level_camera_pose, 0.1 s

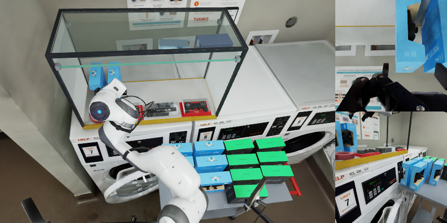R -212 780 689, -7 57 82, -100 2 -9, 71. Camera 1028, 5 81 58, 100 -7 0
R447695422493557582400502491071

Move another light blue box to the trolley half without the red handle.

R445696425490557581401499489071
